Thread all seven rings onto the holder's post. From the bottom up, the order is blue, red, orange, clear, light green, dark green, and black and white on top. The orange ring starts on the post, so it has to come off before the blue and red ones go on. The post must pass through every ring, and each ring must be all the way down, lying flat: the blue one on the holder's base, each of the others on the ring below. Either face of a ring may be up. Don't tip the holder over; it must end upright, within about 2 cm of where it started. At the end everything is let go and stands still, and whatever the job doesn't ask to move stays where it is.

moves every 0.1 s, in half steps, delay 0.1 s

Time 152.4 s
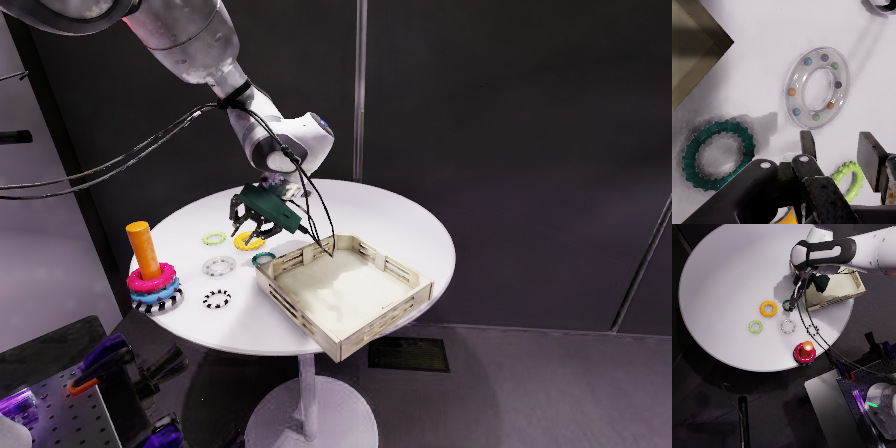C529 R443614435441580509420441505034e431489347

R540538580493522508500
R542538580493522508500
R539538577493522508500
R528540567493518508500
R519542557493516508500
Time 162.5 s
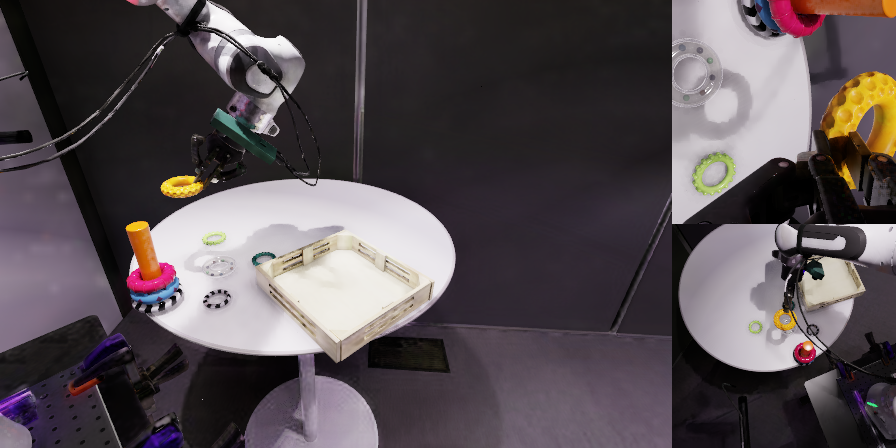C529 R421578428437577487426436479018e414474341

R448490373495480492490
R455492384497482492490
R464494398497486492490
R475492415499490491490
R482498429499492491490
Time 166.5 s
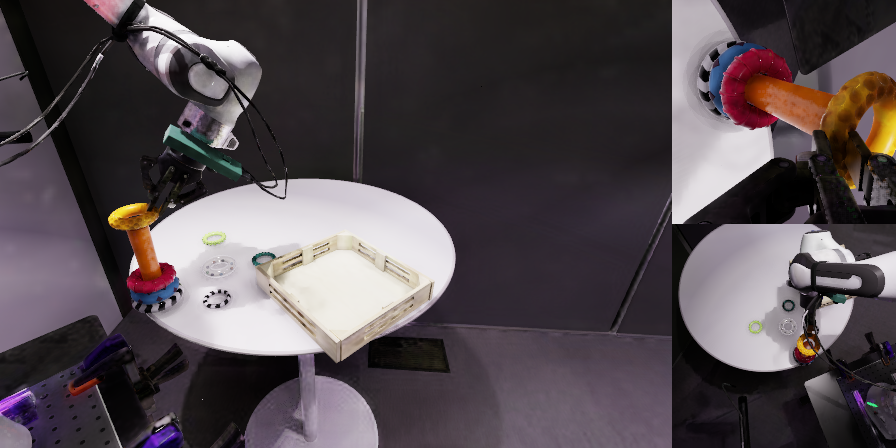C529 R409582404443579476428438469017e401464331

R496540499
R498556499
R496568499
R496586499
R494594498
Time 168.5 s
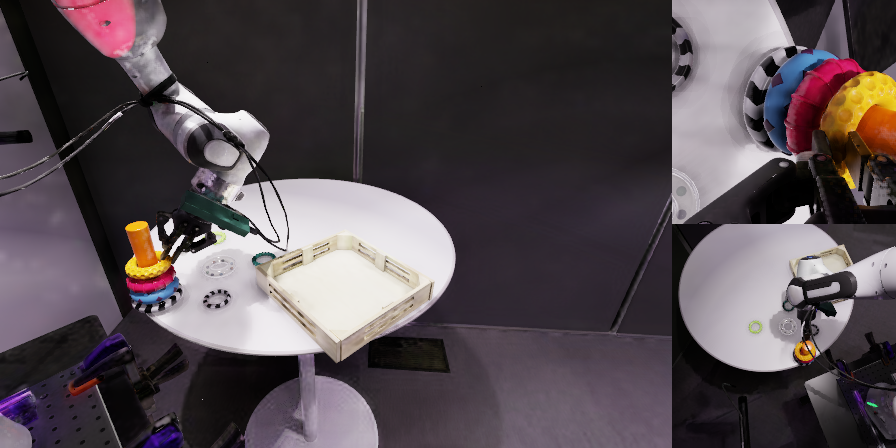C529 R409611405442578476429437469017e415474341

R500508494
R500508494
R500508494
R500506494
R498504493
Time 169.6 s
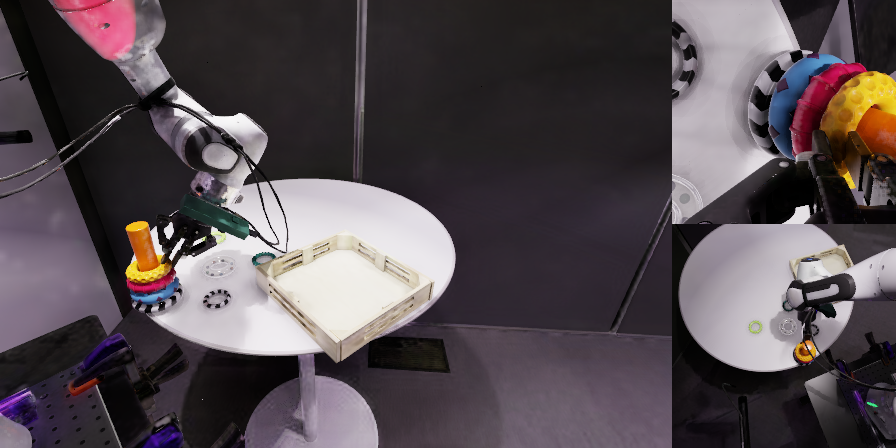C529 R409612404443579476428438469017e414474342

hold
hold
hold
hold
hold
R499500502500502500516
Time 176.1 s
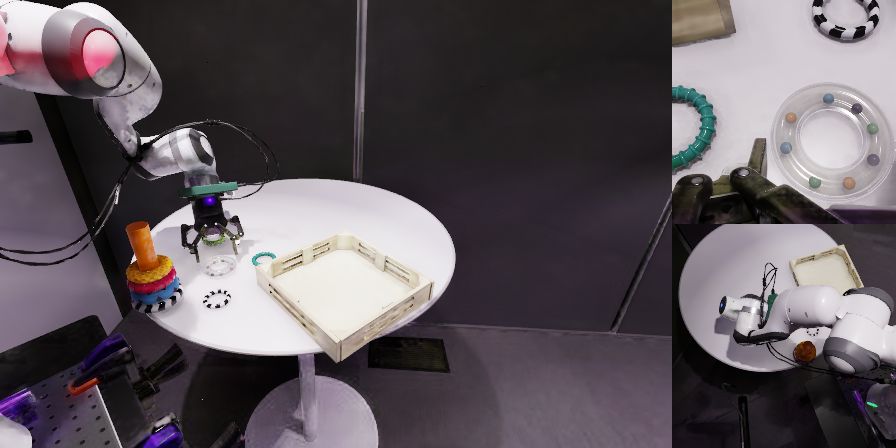C529 R426633431526574438408499461089e400508379

R507524492
R508520497
R508516495
R509512493
R510508491
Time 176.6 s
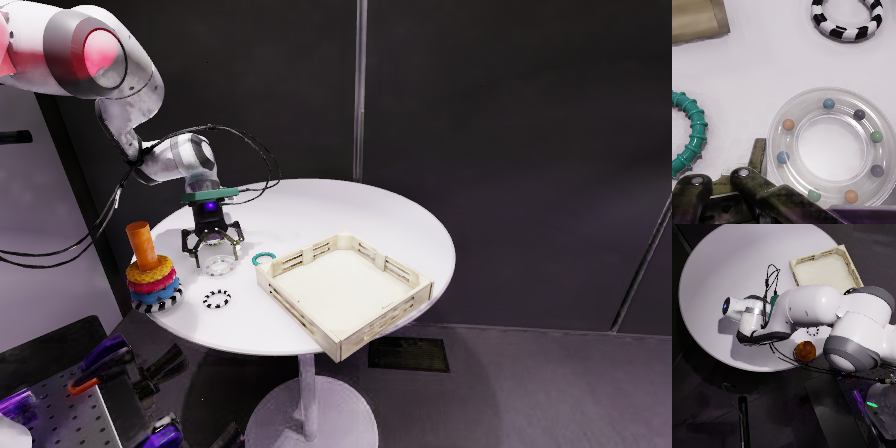C529 R427635429525574437408498461089e401508379

R508506495
R507504498
R506502502
R505502504
R504504506
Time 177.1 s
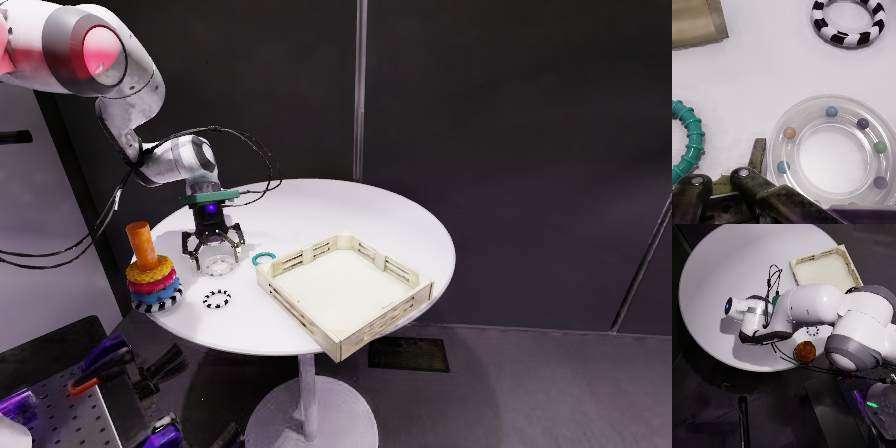C529 R427635427525574437408498461089e401507378

R504504506
R505504504
R504502501
hold
hold
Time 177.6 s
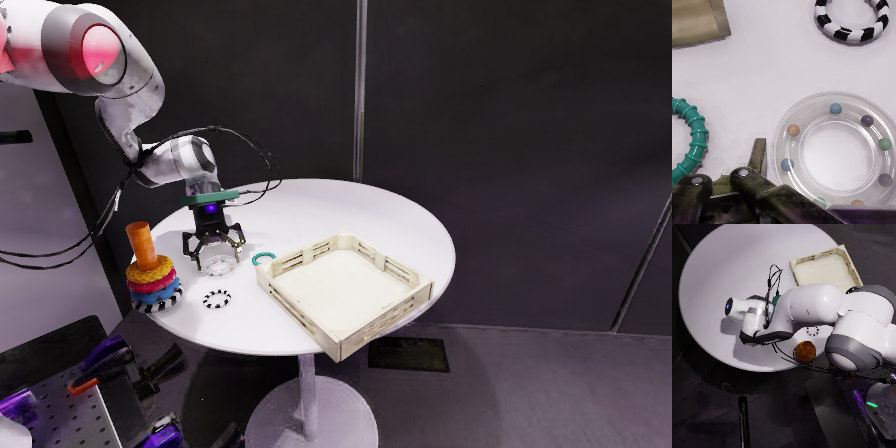C529 R428635428526575439408500461089e401507378

hold
hold
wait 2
R499500502500500500460
R499500502500500500460
R499500502500500500460
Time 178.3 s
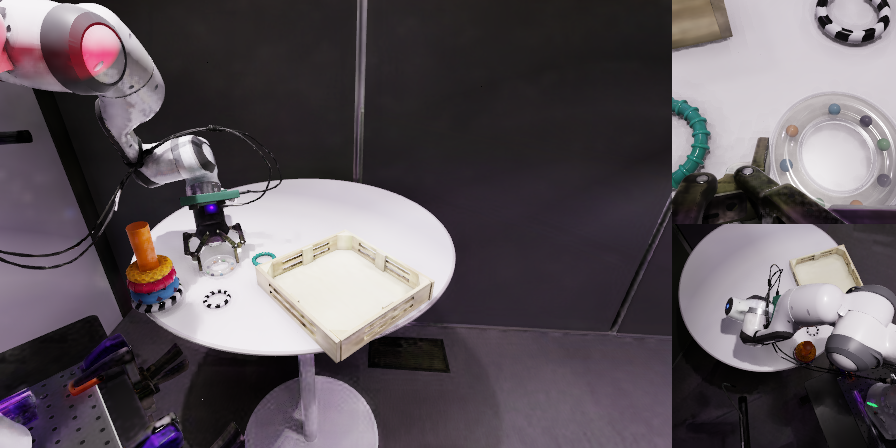C529 R428635428526575439408500461085e401506378

R500502500498500499460
R500502500498500499460
R500502500500500500460
hold
hold
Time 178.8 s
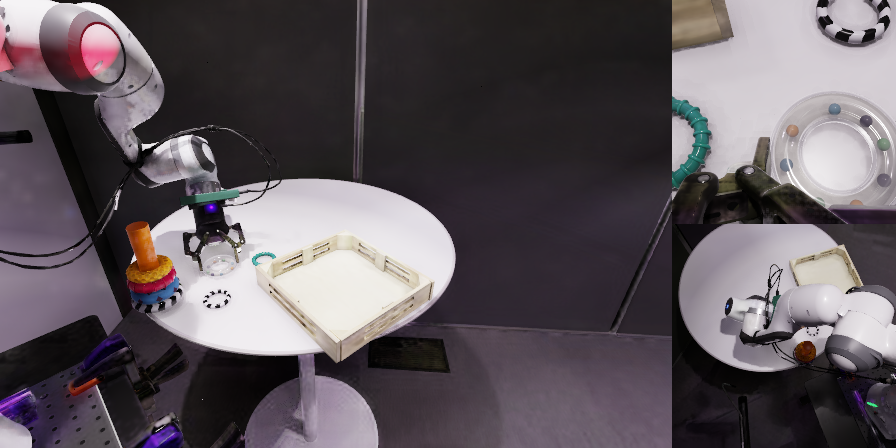C529 R428635428526575439408500461085e400504377

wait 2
R495456496
R490410492
R482366480
R474334468
R472366468
R464366460495500507490
R462368455495502509490
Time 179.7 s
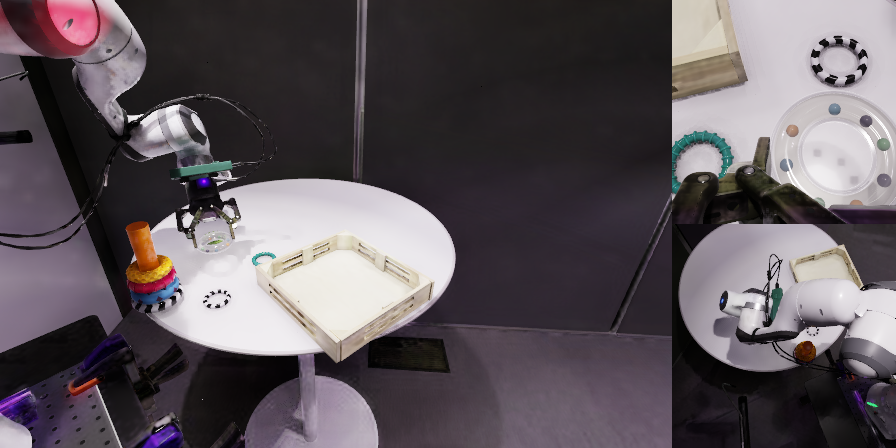C529 R427613428529575441408504460085e398492370

R459356452495502509490
R459344452495500509490
R451340445496500509490
R444342435496498509490
R433380423496498509490
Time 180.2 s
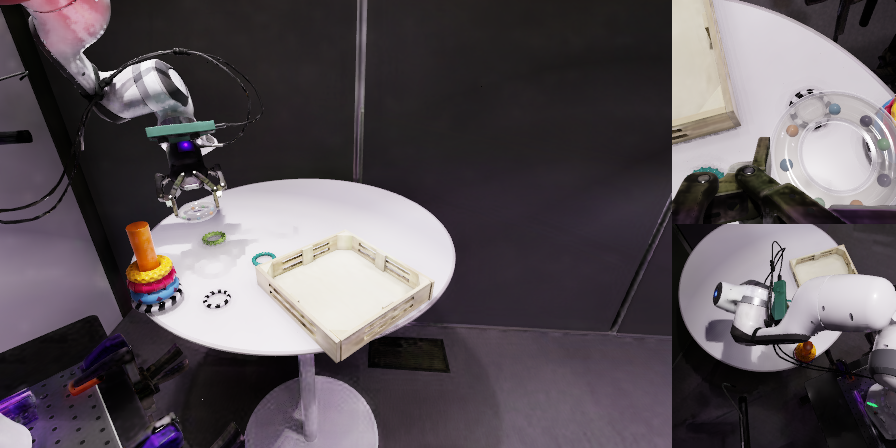C529 R422588422529574439408504462085e394479359

R428416414496498509490
R425446407496498509490
R441468426495500509490
R441482426497500507490
R441490430498502506490
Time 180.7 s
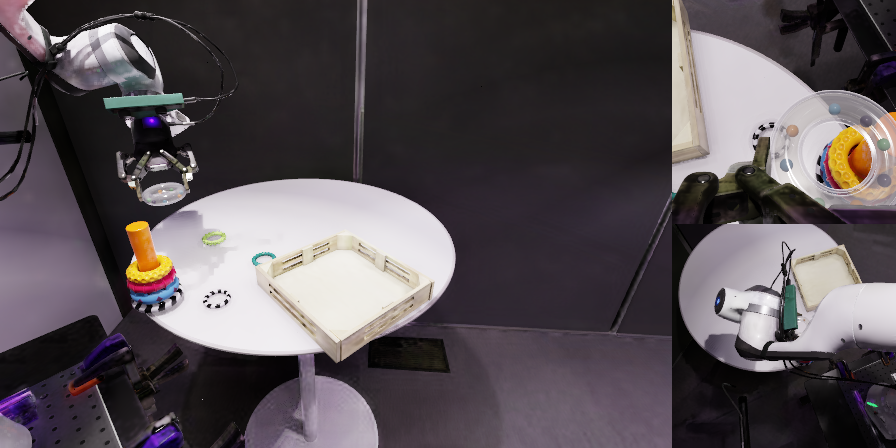C529 R411578408528574439408501460085e388469346

R439496431
R441496441
R454496459505502504490
R467506474505502504490
R477514487504502506490
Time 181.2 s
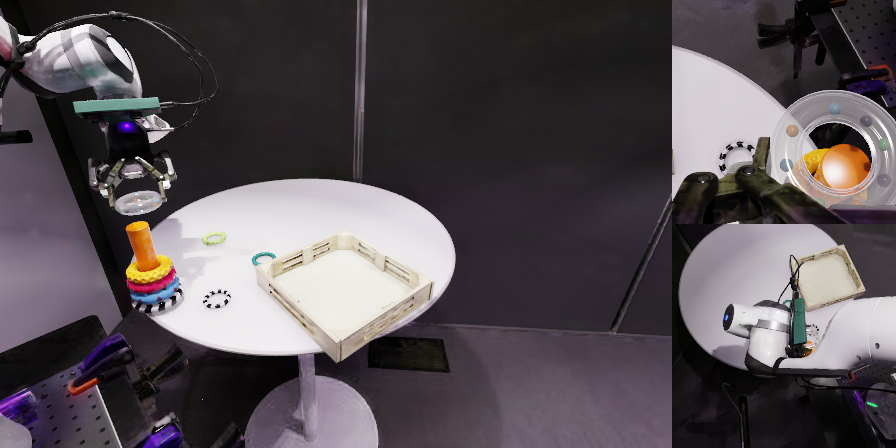C529 R405578400529573438409501460085e386466341

R481520493504504506490
R482522497502504505490
R483520500502504505490
R484520502502504505490
R483522504502504505490
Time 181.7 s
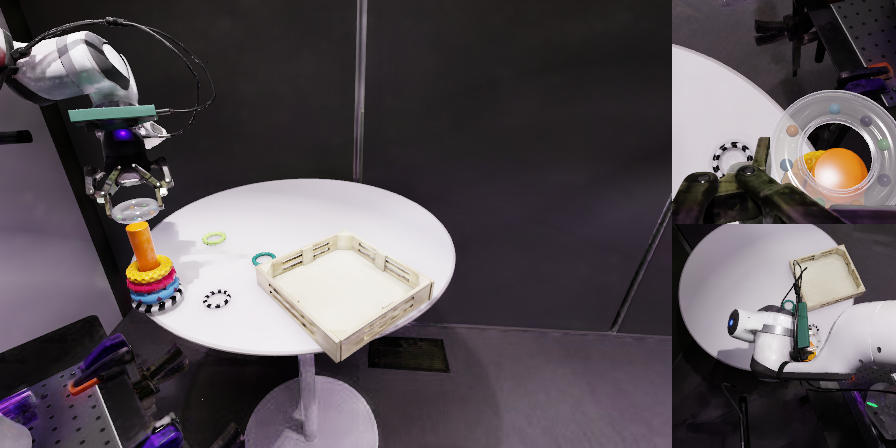C529 R404582398529573438409501459085e386466340

R483522504502504505490
R485516505500504504490
R485510505500504504490
R486506508500504504490
R486504509502504505490
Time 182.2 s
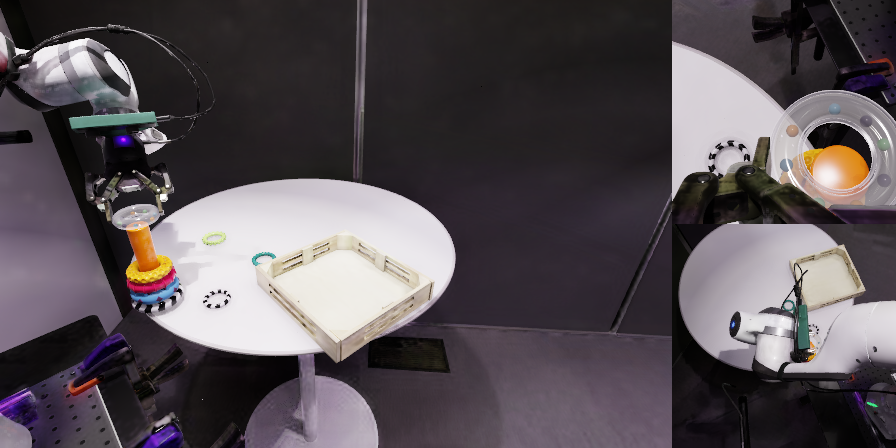C529 R404584398528573438409501460085e386466341

R486502509502504505490
R486502508502502505490
R489500506
R491500507
R493498506
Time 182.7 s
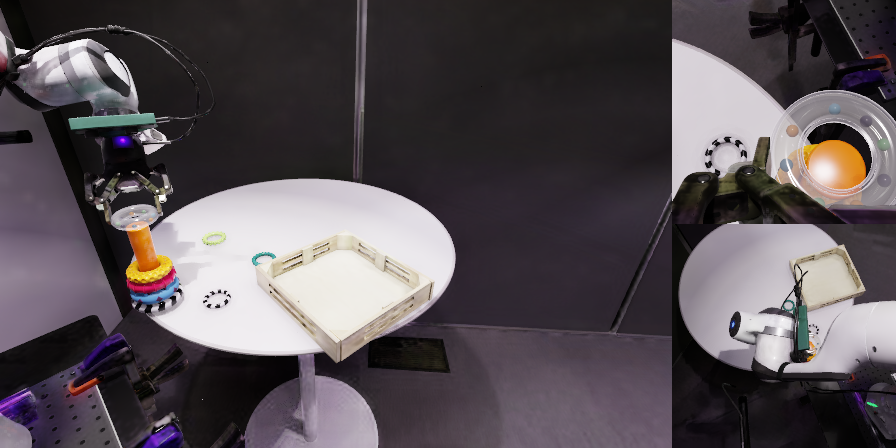C529 R403585398527574439408500460085e386466341

R498498506
R500498504
hold
hold
hold
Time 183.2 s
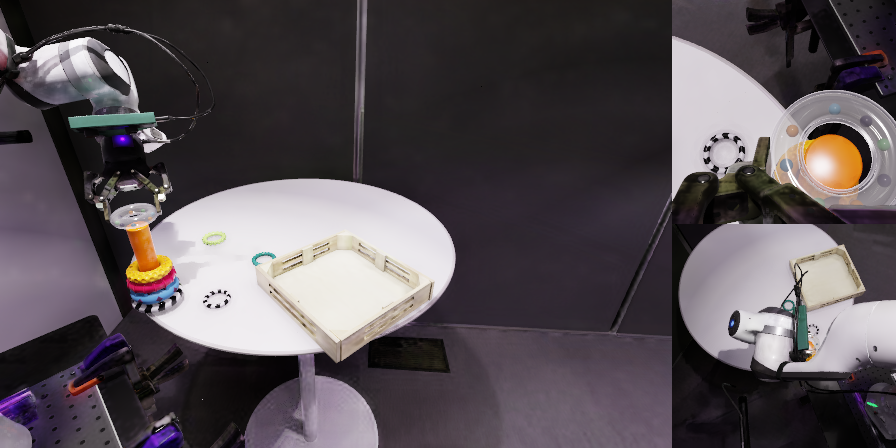C529 R402584399526575439408500461085e386466341

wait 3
R501508498
R500518500
R500532500
R499544502
R501564503
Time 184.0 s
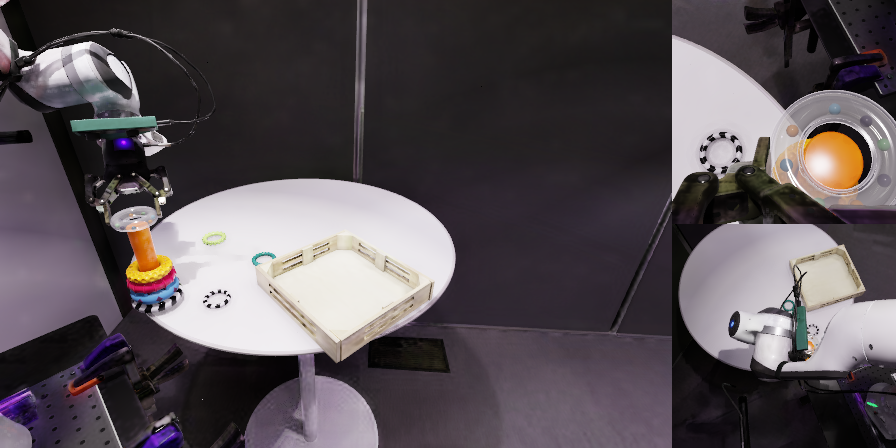C529 R402587399525575438408499461084e387468343

R502576501
R504562500
R508562497
R512556496502500494490
R514552497503498493490
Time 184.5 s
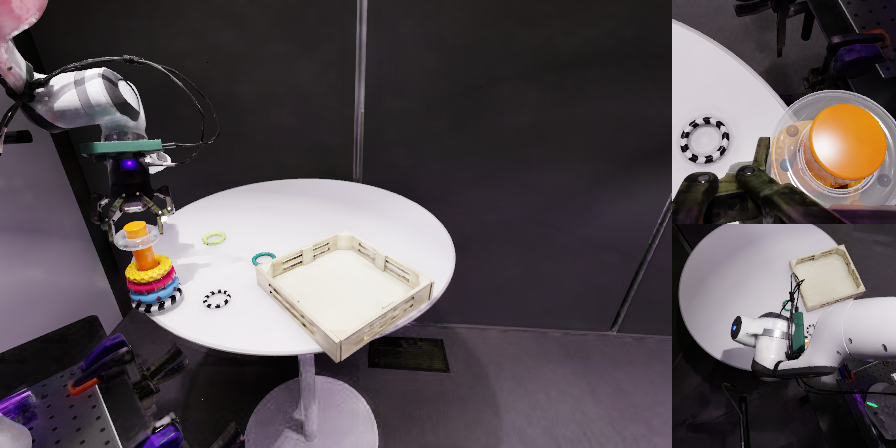C529 R400598399523575437408496462084e389471349

R516548498503498493490
R518542498503498493490
R518532498503498493490
R520526499504496491490
R520522499504496491490
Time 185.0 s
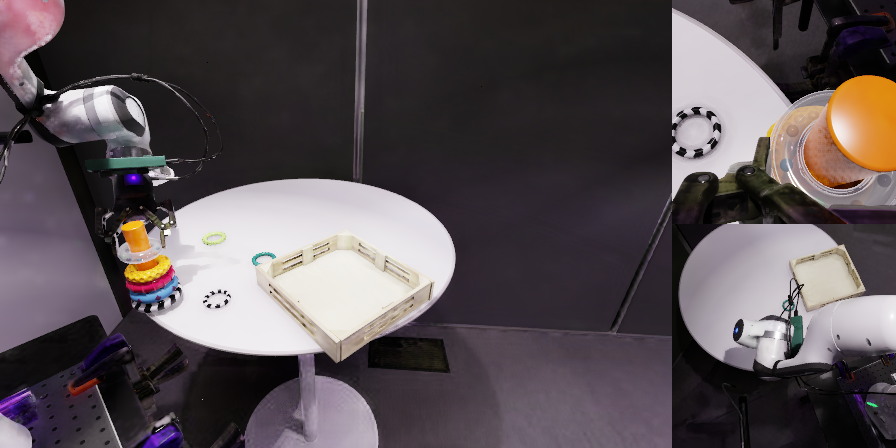C529 R400605399522575437407495463084e390474353

R520522499504496491490
R518524498504496491490
R518524498503496493490
R518520498503496493490
R518514498503496493490
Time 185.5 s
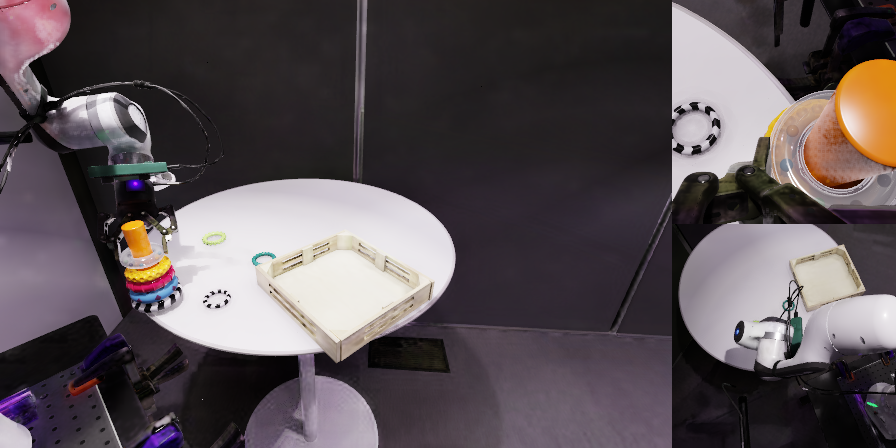C529 R400608399522575437407495462084e390475354

R520508499504496491490
R520506499504496491490
R520504499504496491490
R514504497503498493490
R508502495
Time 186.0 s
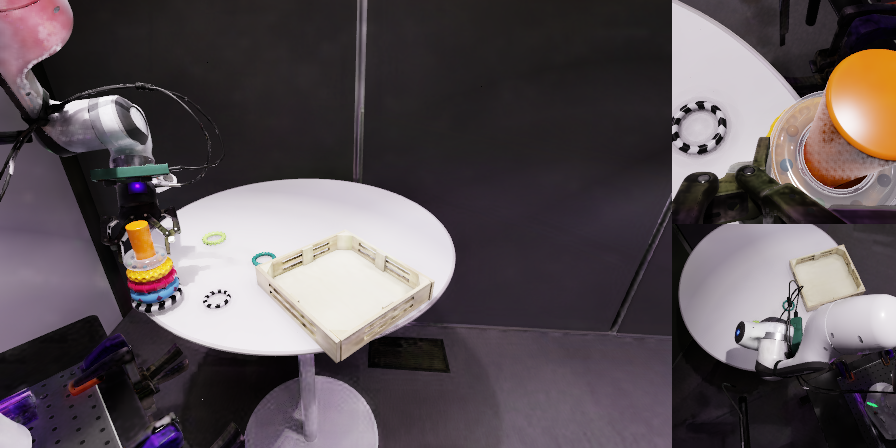C529 R402610399524575438408498462084e390475355

R503500497
hold
R499496497
R501496498
R501496498
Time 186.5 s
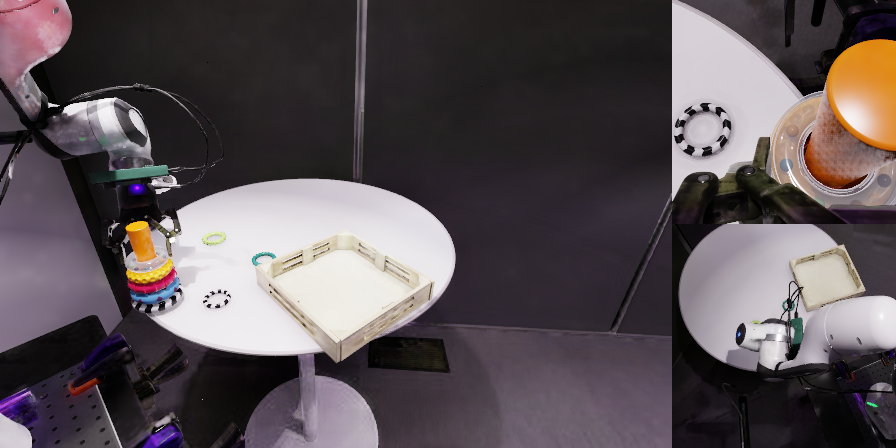C529 R402610399526574438408500461084e390475355

R501496498
R501496498
R501496498
hold
hold
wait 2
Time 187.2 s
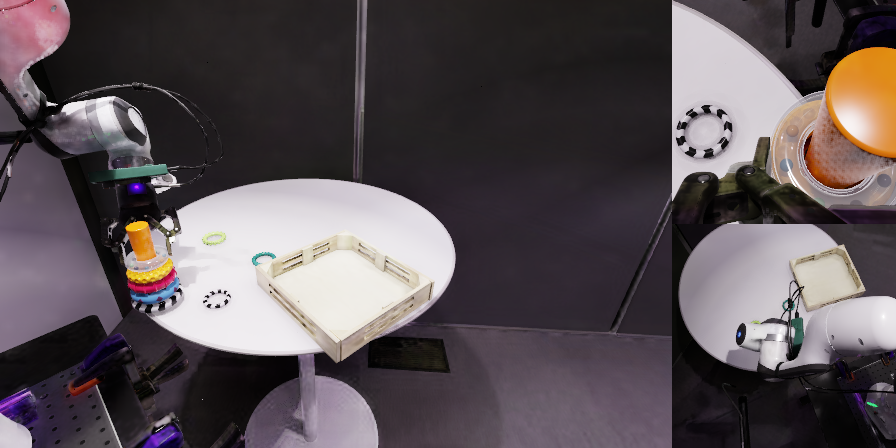C529 R402609399526575439408500461084e390475354

hold
R499502502499500502514
hold
hold
hold
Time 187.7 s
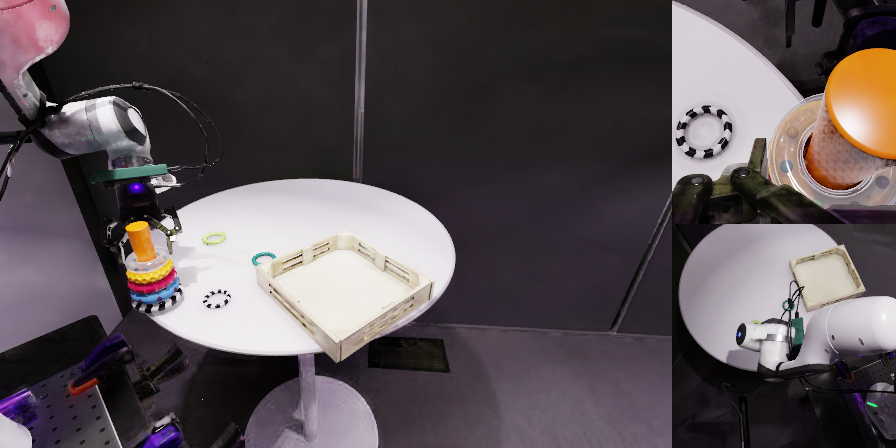C529 R402609399526575439408500461089e390475354

hold
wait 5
R492480516
R485458533
R485448533509490510500
R482442523517482517500
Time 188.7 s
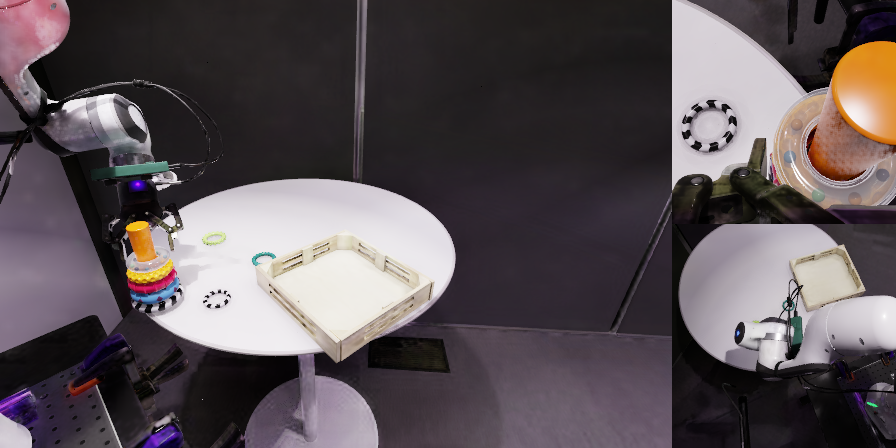C529 R402606404526577442409499459089e389473352

R487446527526476523500
R493452534532472527500
R503466548531474525500
R509478561527478523500
R509490572524480522500
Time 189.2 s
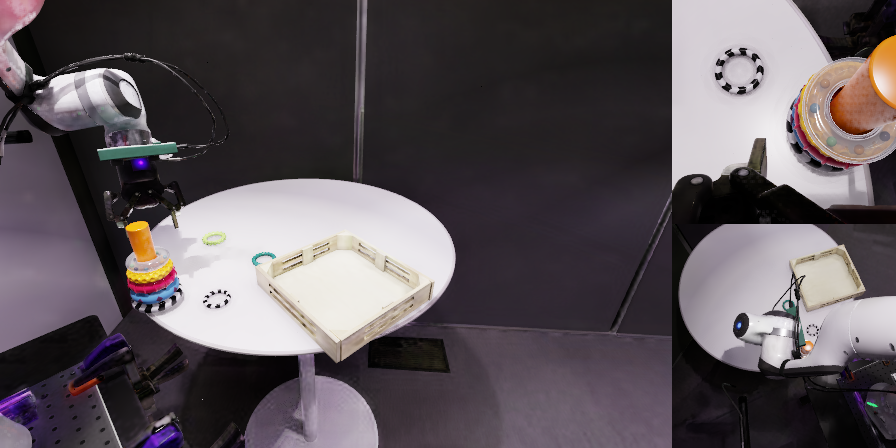C529 R404600414524588460417497445089e389469345

R502500556515486517500
R501504565515486517500
R500508577516486519500
R501510592518484520500
R501512575512488518500
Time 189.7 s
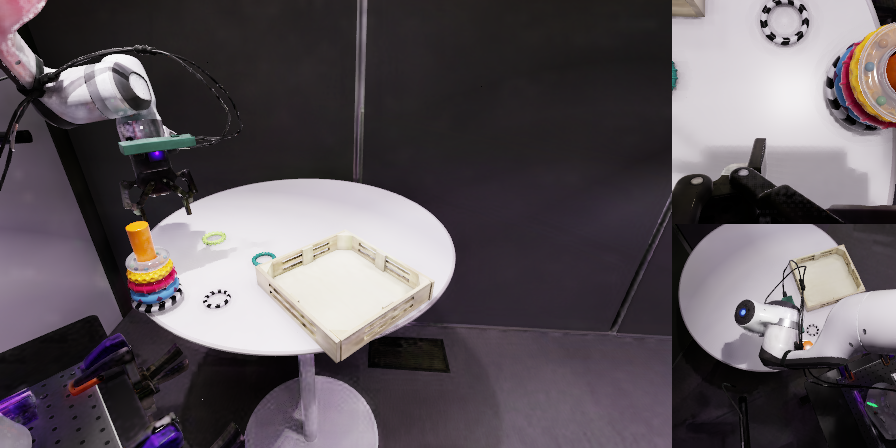C529 R407599428519595475424498435089e391469345

R502522578512488518500
R500532584514486518500
R501540592515484521500
R497534574512488518500
R498544572511490517500
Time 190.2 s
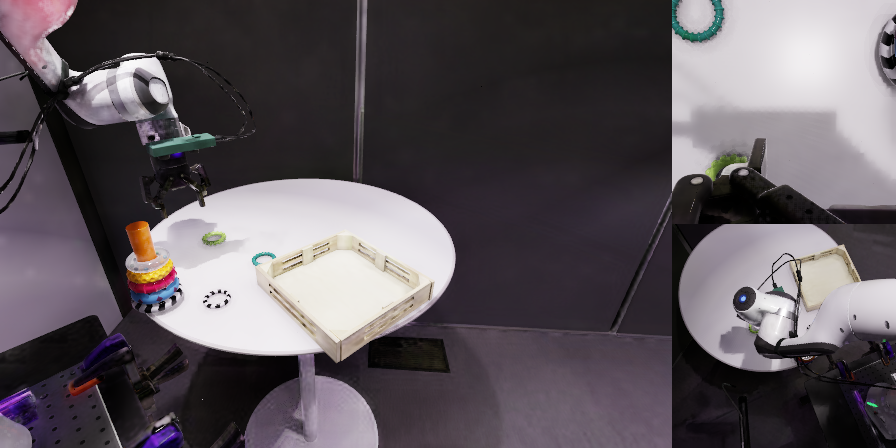C529 R410603441513598486431499428089e395473351

R496550576509492516500
R495560584511490517500
R492552570508492514500
R494560571508492514500
R494564571508492514500
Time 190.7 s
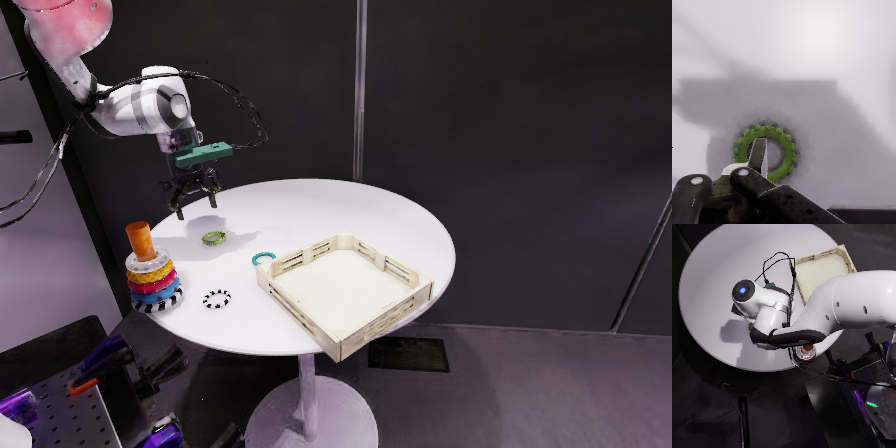C529 R412610452509599492434500424089e399479357

R496566571509492514500
R496562565508492514500
R494560554506494513500
R491554546505496510500
R487546538503496510500
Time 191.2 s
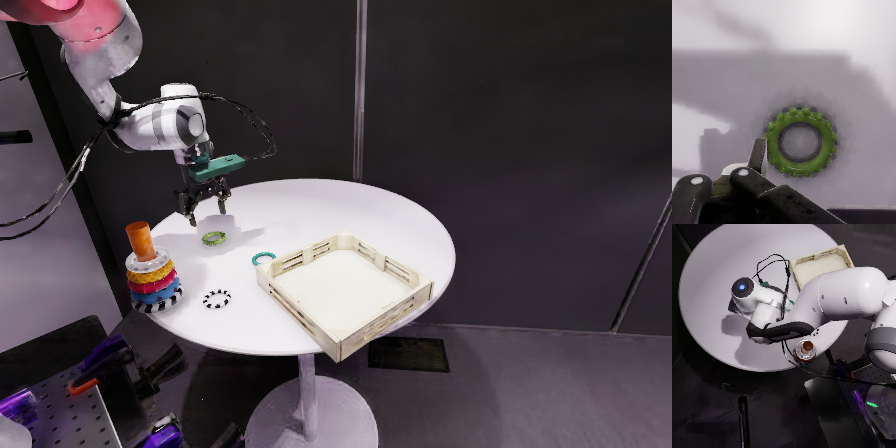C529 R414620461504600498438501421089e404487364

R485540533503496510500
R487534527503496508500
R486530525502498507500
R488528521502498507500
R488526521502498507500
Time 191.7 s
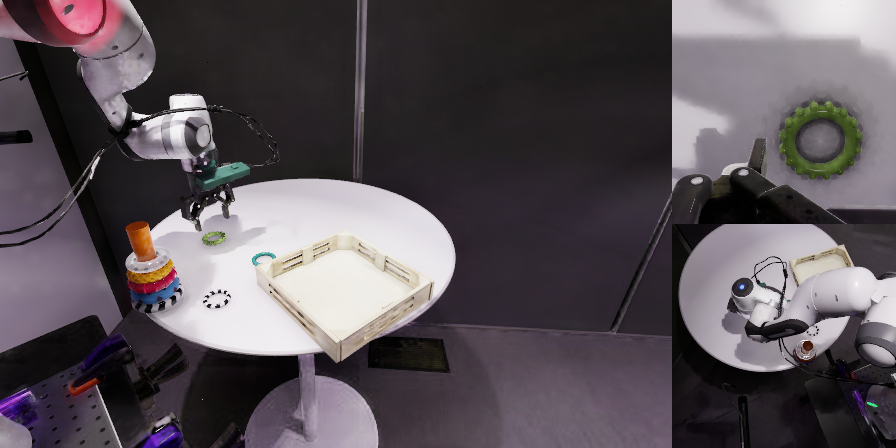C529 R415625465502600499439501421089e406492368

R488526521502498507500
R487524516502498507500
R484520513
R484516509
R484512509
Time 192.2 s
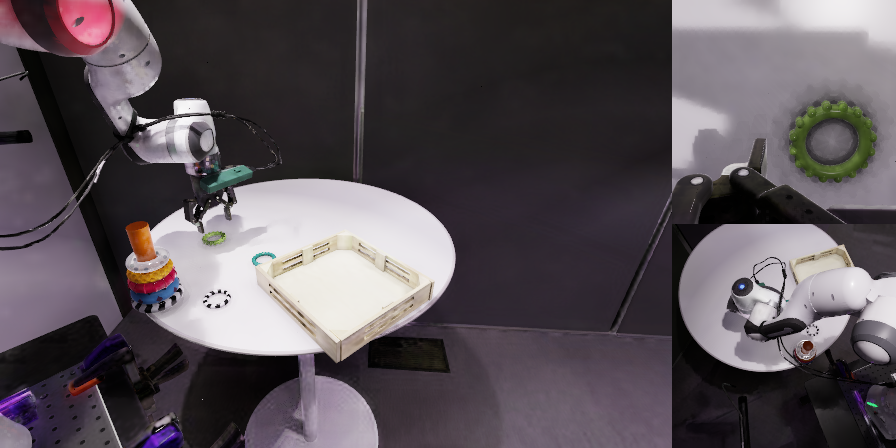C529 R415627466502600500440501420089e406493369

R484510507
R484510507
R485510505
R490508503
R495504502
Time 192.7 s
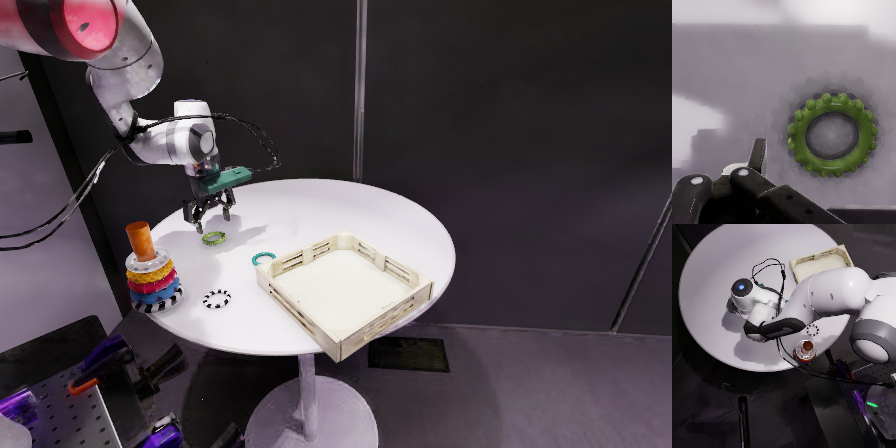C529 R413628467500600500440500420089e407495369

hold
hold
hold
R500498496
R500498496
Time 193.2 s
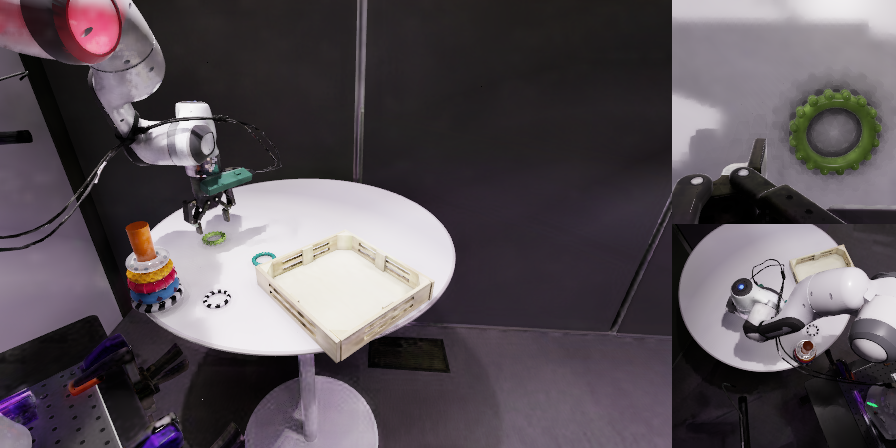C529 R413628467499600500440500420089e407495370

R500498496
R500498496
R500498496
R500498496
R500498496
R500498496
R500498496
R500498496
R500498496
R500498496
R500498496
R500498496
R497512497
R497522497
R496528499
R497532503
R497534507
R498534510
R501530515
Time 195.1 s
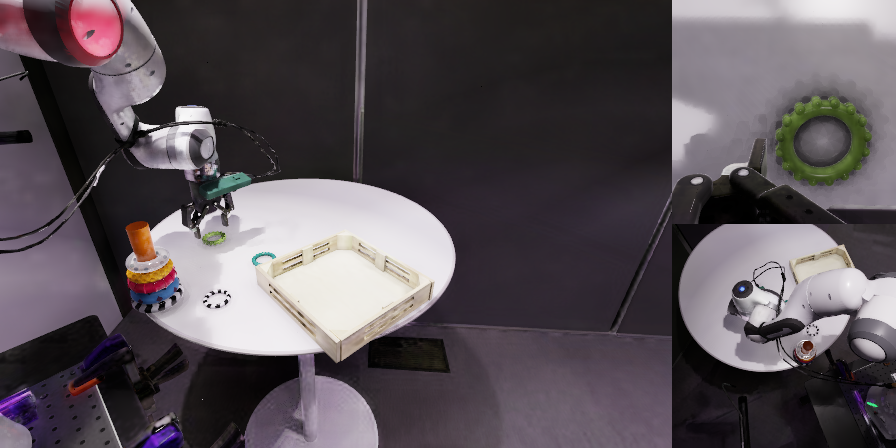C529 R412631465498600498440497420089e408496370

R502530518
R505530521506500496500
R507530522506500496500
R507526522506500496500
R510522523506502496500
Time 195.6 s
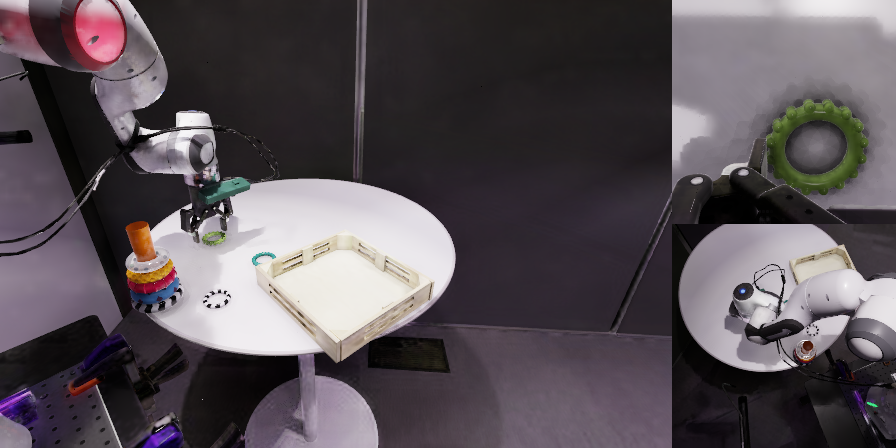C529 R411634464497600497440496420089e408497371

R510518523507502494500
R511516526507502494500
R511514526507502494500
R510514523507502494500
R509514521504502495500
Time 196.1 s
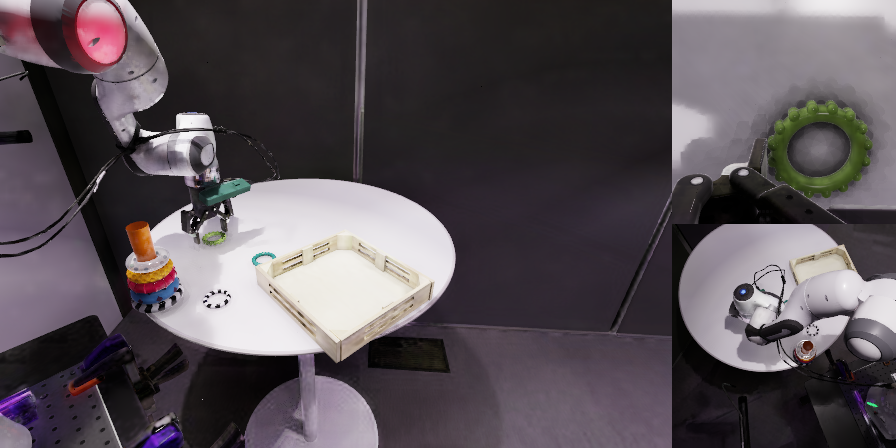C529 R412635465498600499440498420089e408498372

R505512515
R505508510
R504502506
hold
R503496497
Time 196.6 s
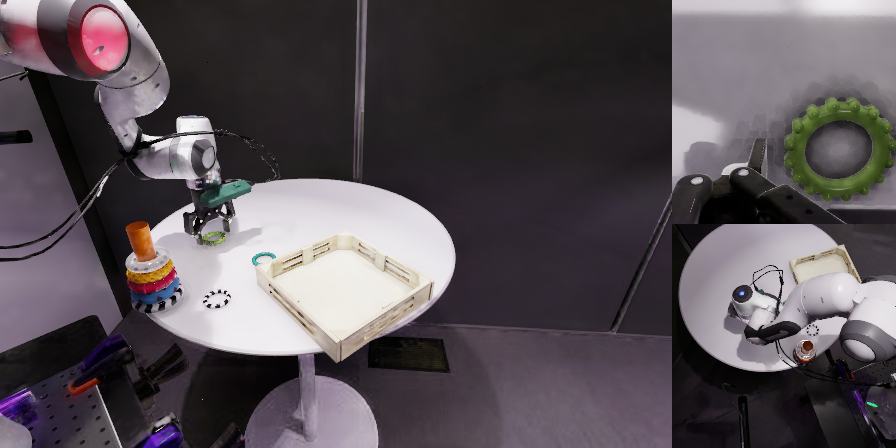C529 R412637468500600500440500420089e407500373

R501496496
R500498496
R500498496
R500498496
R500498496
R500498496
R500498496
R500498496
R500498496
R500498496
R500498496
R500498496
R500498496
R500498496500498500460
R500496496500498500460
R500496496500498500460
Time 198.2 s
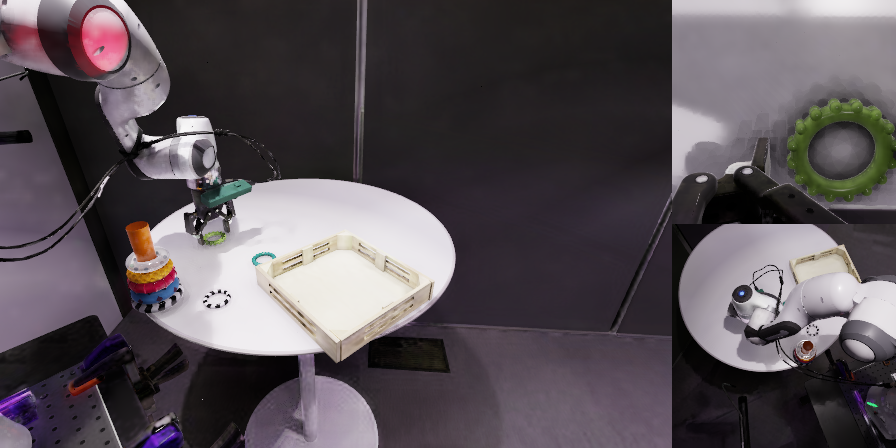C529 R412637467500600500440500420071e407500373

R499496497500500500460
R499498497500500500460
R499500497500500500460
R500500500500500500460
hold
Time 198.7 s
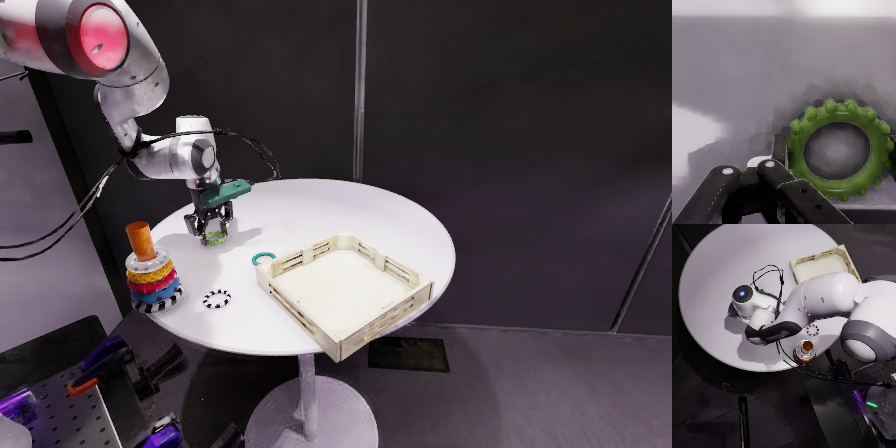C529 R412636467500600499440500420067e407498372

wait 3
R497456492
R496414481
R493376463
R488354442
R486346426
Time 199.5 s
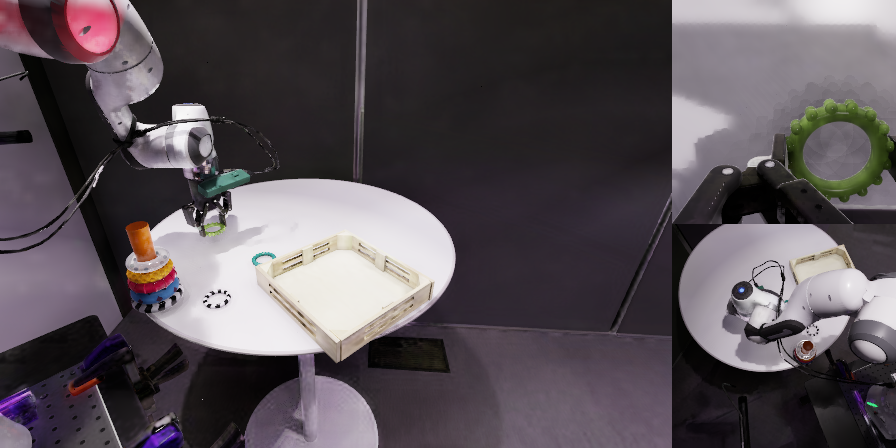C529 R413624466502600501440502420067e406491367

R480348417
R477352414496500505490
R476356413498498506490
R476364407498498506490
R474370400498498506490
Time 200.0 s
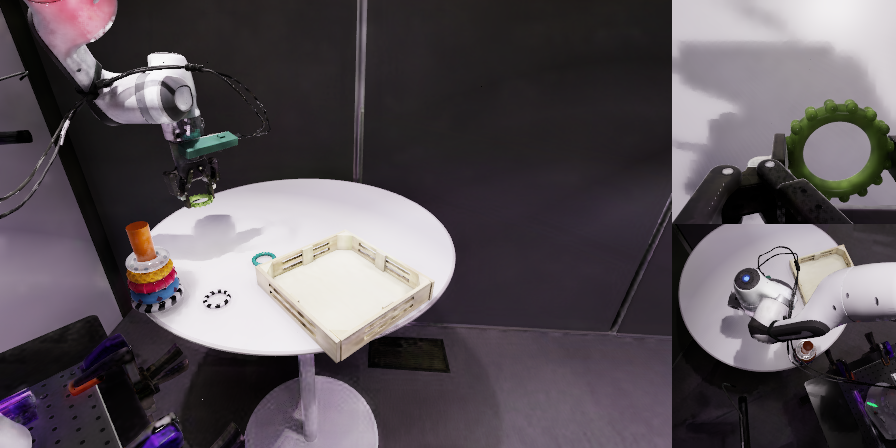C529 R411595452503600501439502421067e398473348

R474394396498498506490
R473414397500498506490
R472432399500498506490
R471452397500496506490
R471464397500496506490
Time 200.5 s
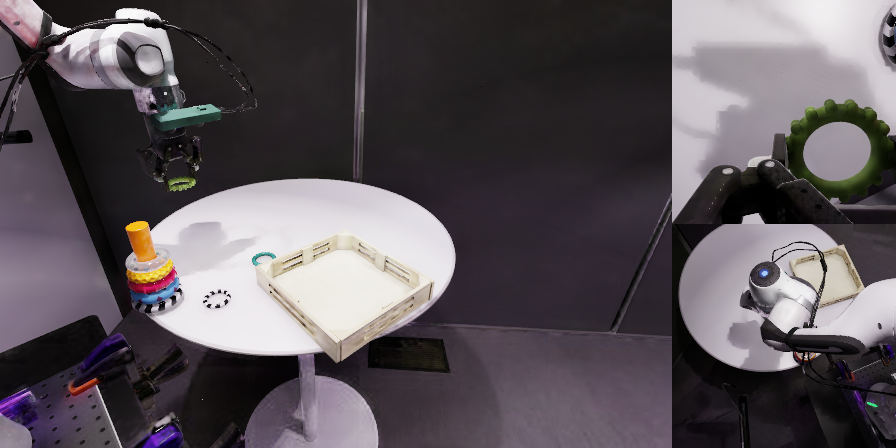C529 R408582437502600499439501421067e389463331

R471470397502496507490
R471476397502498505490
R471478399502498505490
R472480399504498506490
R477482431504496506490
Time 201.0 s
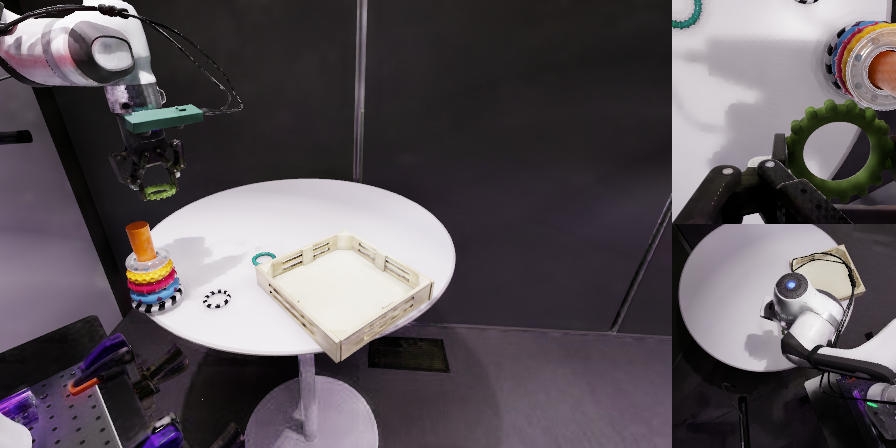C529 R405580416502600497439499421067e378460315

R478484434507496505490
R476488439506496507490
R474490441506496507490
R475490448506496507490
R476486467508496507490
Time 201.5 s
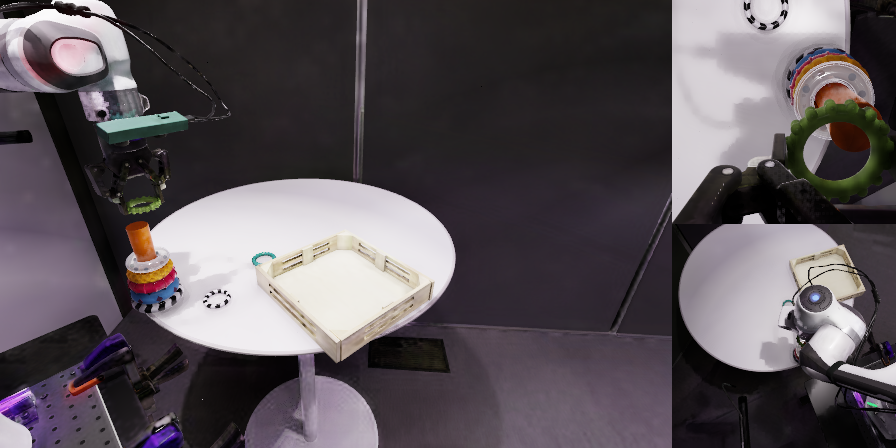C529 R404581404503600497439499421067e371460305

R479494488508496507490
R481502504508496507490
R482510512508496507490
R483512521508496507490
R482512523508496507490
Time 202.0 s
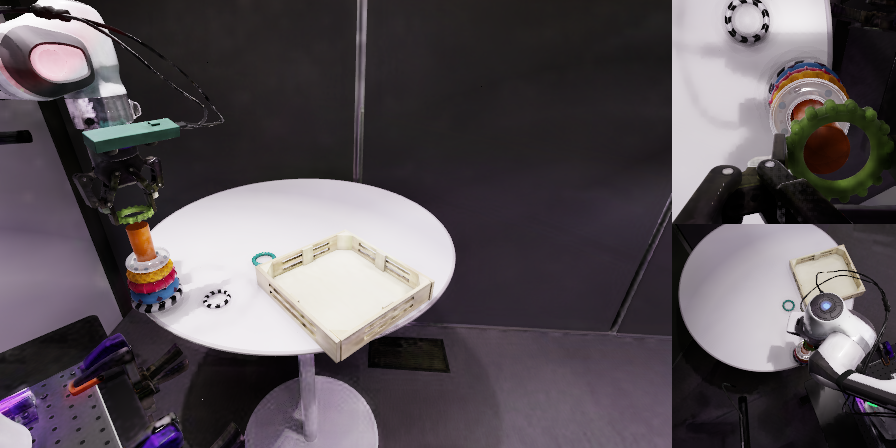C529 R403583398504600496439499421067e368460301

R483512528507496509490
R482514530507496509490
R482514530507496509490
R481508531507496509490
R481502531508496507490
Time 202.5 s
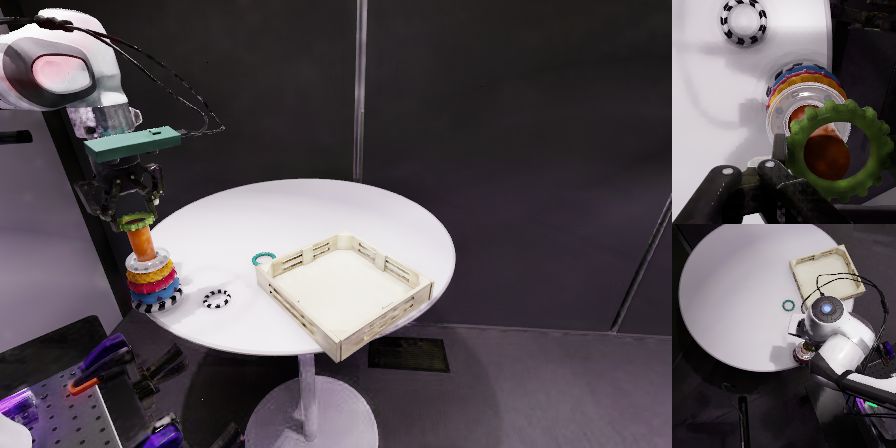C529 R403586398503600496439499421067e369460302

R483498532508496507490
R483496532508496507490
R484494530508496507490
R482494530508496507490
R485496527506496507490
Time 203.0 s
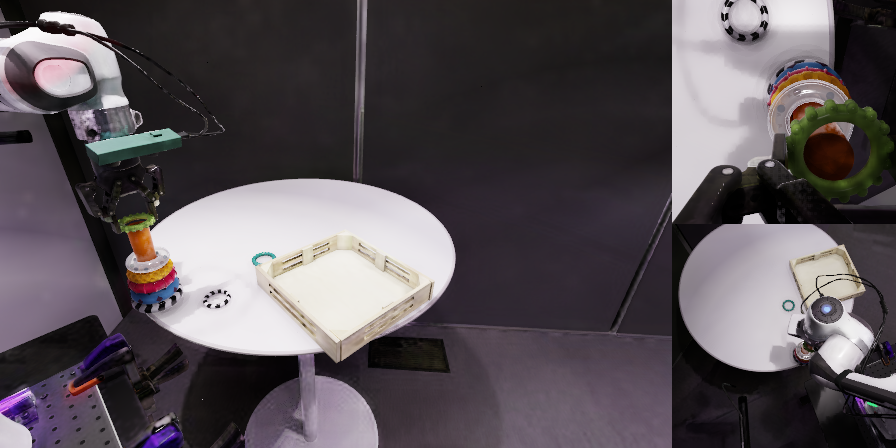C529 R402586399502600498439500421067e370460303

R490496520504498506490
R495496513
R499498508
R500498504
hold
